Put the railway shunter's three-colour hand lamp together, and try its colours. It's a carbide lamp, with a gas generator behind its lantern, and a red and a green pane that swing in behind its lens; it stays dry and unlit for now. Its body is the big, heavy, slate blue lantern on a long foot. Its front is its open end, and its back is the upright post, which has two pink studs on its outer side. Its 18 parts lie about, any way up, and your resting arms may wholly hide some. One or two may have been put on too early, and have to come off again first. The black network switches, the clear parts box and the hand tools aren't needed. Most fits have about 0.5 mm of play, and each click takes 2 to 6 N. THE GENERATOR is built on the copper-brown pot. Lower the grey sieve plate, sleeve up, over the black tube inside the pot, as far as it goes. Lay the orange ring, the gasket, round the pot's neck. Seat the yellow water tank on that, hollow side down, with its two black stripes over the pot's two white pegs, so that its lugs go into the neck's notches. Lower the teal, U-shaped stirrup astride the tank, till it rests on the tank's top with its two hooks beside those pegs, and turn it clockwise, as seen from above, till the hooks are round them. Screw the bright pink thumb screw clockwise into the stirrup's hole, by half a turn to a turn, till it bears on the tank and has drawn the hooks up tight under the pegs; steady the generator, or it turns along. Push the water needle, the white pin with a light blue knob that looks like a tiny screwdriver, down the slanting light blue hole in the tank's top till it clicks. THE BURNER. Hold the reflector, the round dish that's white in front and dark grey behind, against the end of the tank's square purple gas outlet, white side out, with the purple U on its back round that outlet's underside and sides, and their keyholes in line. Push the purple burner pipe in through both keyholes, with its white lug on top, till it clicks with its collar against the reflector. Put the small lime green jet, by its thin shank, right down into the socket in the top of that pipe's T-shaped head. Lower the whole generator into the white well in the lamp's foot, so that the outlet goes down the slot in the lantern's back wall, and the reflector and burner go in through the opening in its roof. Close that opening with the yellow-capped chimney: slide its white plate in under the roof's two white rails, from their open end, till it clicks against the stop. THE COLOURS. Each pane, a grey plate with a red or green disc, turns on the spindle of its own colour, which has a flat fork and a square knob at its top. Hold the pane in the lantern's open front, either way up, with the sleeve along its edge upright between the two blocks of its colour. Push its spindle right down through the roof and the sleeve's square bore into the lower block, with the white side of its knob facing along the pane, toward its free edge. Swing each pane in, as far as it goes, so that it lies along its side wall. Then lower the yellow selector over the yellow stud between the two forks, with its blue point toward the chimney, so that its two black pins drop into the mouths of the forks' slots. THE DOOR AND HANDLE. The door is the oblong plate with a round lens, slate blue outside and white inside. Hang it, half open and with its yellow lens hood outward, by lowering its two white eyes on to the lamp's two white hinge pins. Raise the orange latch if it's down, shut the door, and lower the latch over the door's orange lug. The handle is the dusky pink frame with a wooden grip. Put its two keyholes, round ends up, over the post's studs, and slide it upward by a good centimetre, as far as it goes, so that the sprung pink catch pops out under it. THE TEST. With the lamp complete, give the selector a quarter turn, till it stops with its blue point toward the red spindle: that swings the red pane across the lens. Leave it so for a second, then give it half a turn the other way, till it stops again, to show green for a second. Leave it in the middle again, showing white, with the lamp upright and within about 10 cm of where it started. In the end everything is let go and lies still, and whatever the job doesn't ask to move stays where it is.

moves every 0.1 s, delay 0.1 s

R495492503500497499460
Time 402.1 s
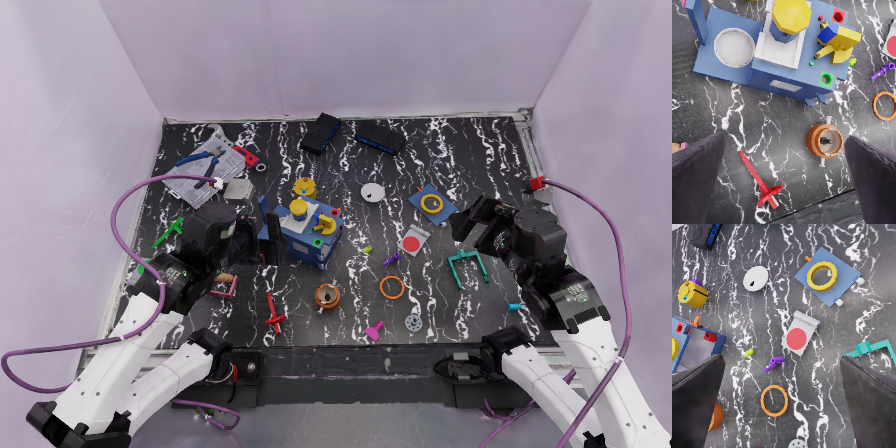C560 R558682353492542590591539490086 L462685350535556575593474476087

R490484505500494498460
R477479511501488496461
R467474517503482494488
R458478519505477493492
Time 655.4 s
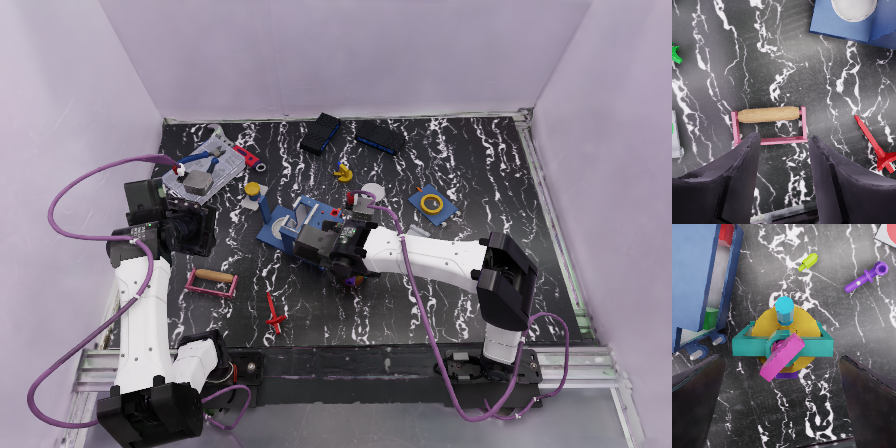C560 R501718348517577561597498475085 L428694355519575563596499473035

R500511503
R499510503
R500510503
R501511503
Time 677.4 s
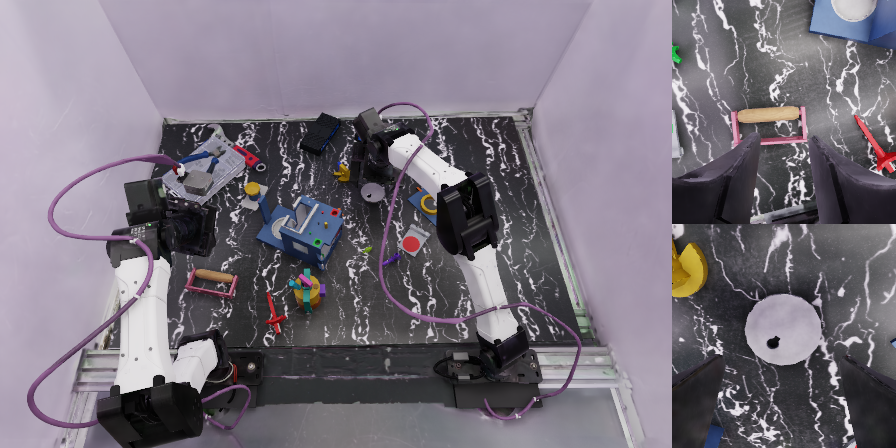C560 R518734409504592540599501487086 L428694355519576563596499473035

R499498501
R499498501
hold
hold
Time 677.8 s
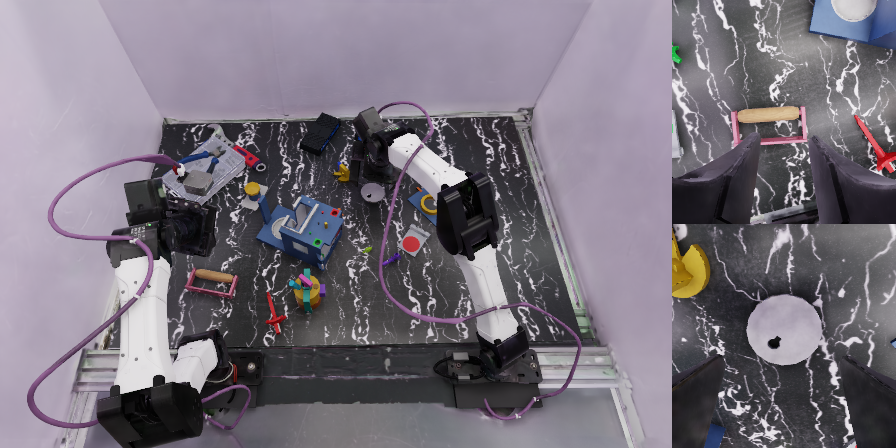C560 R517733409504592540599501487086 L428694355519576563596499473035

hold
R500506501500501500500
R500513502
R500513502
R500518503500502500500
R500523502
R501526502
R502524500
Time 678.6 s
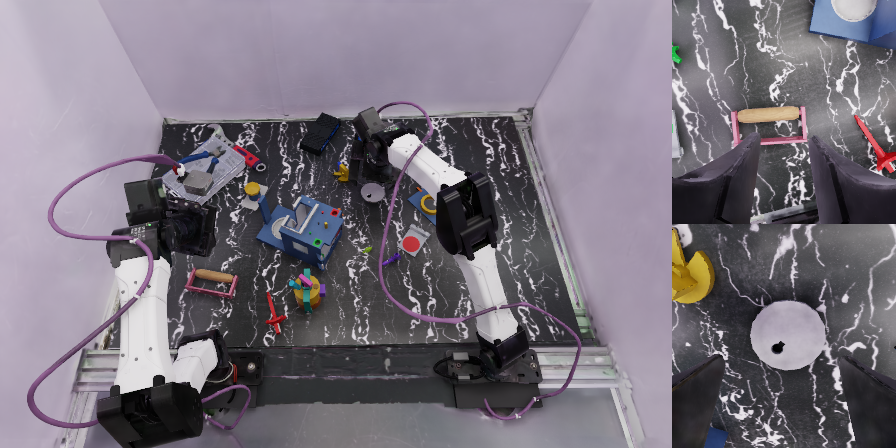C560 R517734410503591541599503487086 L428694355519576563596499473035

R502523500
R502521500
R502522501
R503524500
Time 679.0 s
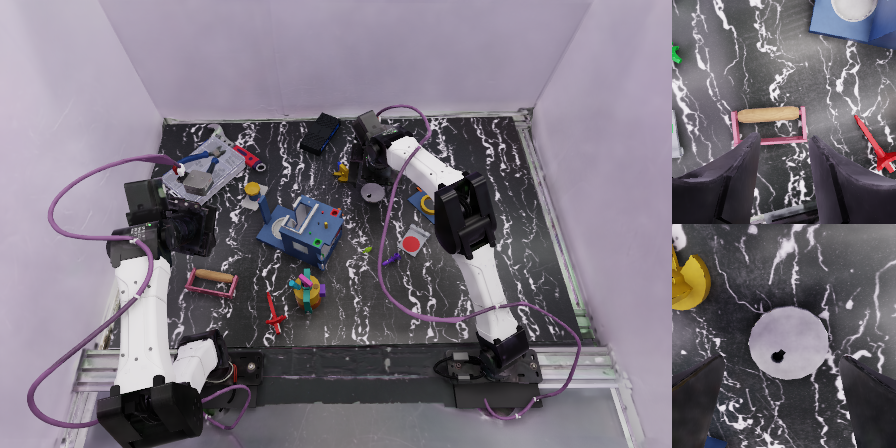C560 R517736410503591541599503486086 L428694355519576563596499473035

R503523500
R503520499
R503517499
R503515499
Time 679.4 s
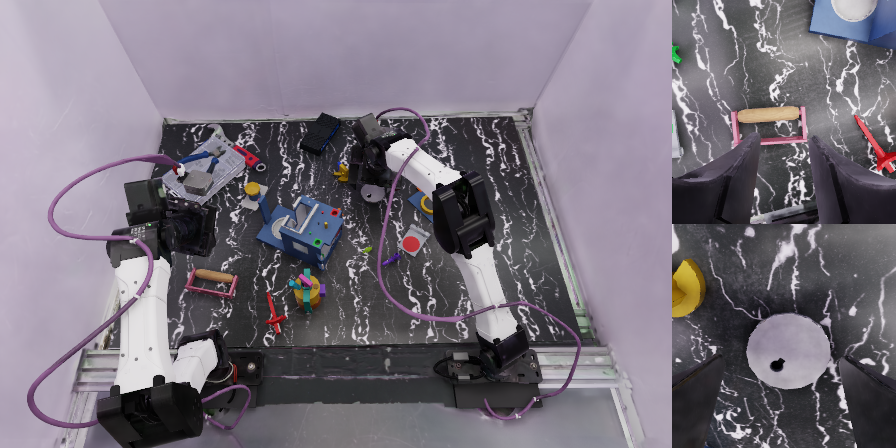C560 R516739411503591541599503486086 L428694355519576563596499473035

R503514498
R503514498
R503513498
R502509499
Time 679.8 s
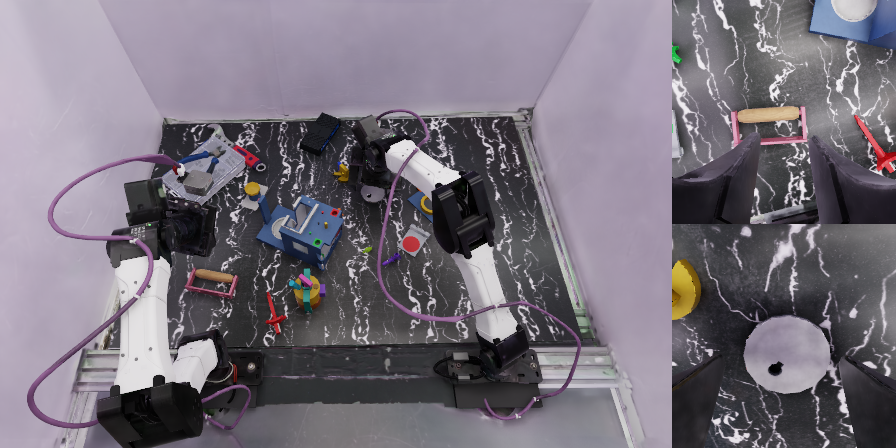C560 R517741411504591540599502486086 L428694355519576563596499473035

R501504500
hold
hold
hold
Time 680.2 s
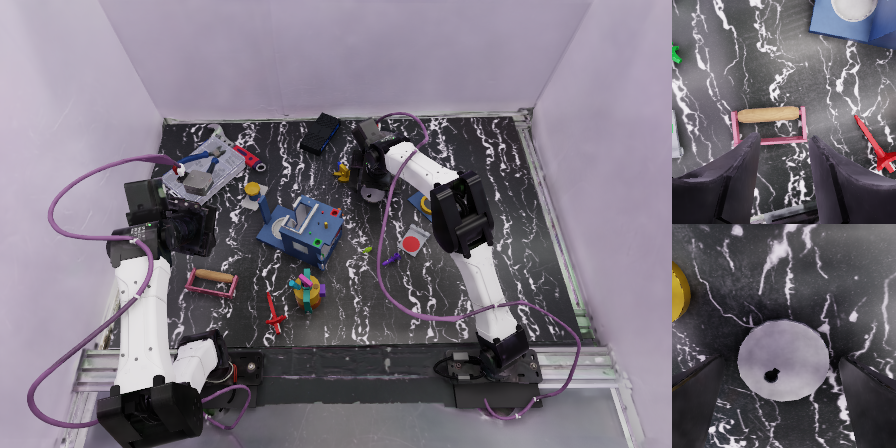C560 R517743411505592540599501485086 L428694355519576563596499473035

R500499499500501500460
R500499499500501500460
R500499500500500500460
R500499500500500500460
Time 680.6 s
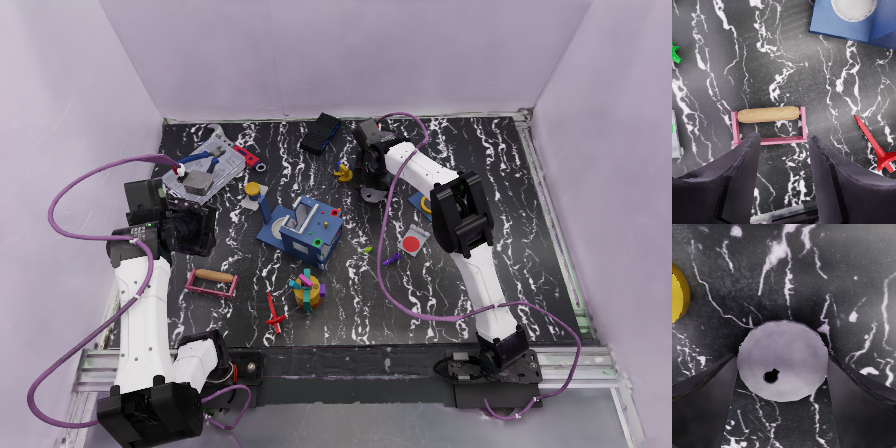C560 R517743411505591540599502485066 L428694355519576563596499473035

R500499499500500500460
R500499499500500500460
R500491499
R500484499
R500477499499499500490
R500470499
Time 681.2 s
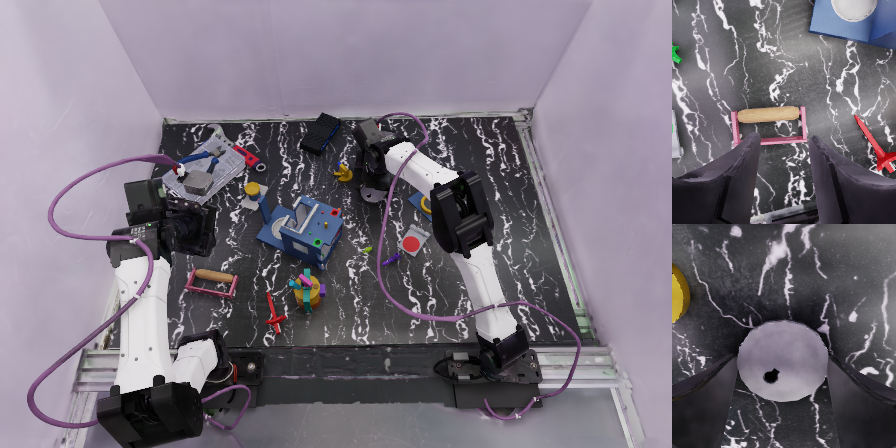C560 R517743410505592540599501485066 L428694355519576563596499473035

R499471501
R499478500
R500486498
R500487499
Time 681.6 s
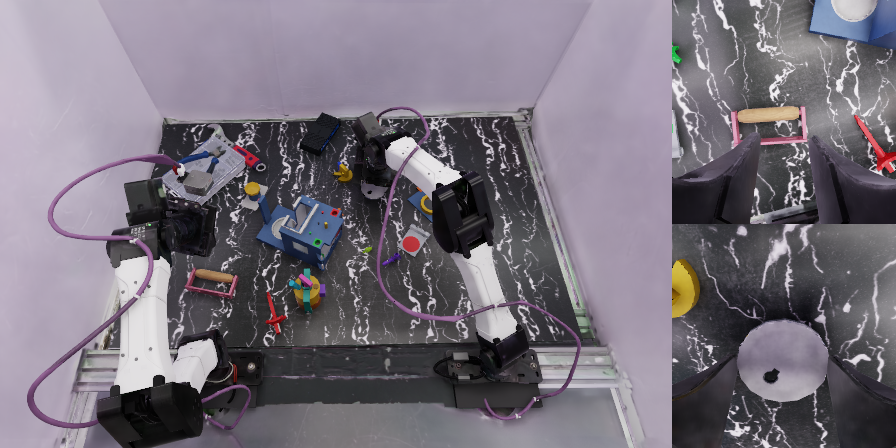C560 R517739410506592539599501484066 L428694355519576563596499473035

R499486501
R498486502
R498486502
R498489502
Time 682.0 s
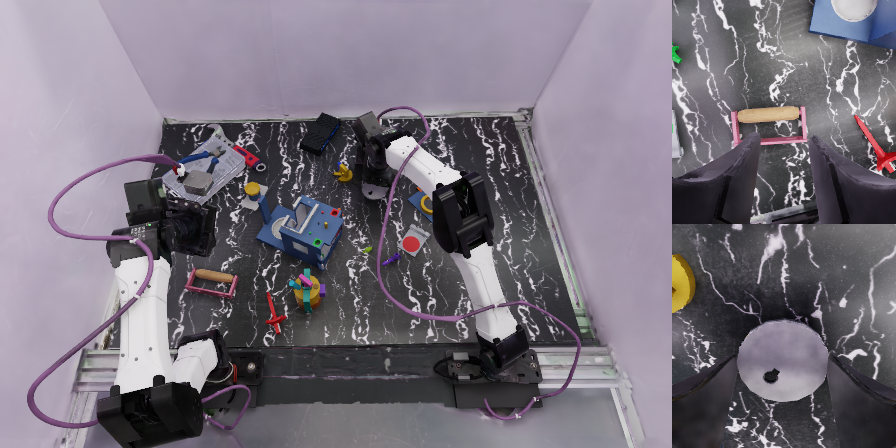C560 R518738410506592538599500484066 L428694355519576563596499473035

R498492501
R499494500
R498494501
R498495501
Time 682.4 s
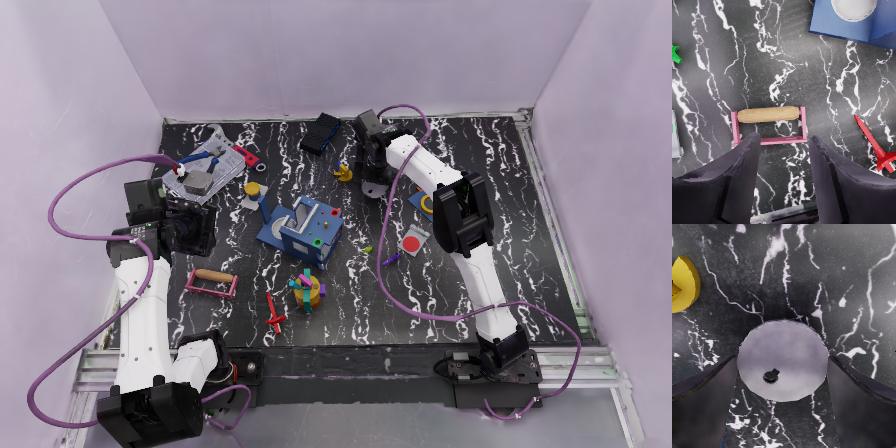C560 R518737410506592538599500484066 L428694355519576563596499473035

R498495501
R498495501
R499495501
R499496501
R499497501
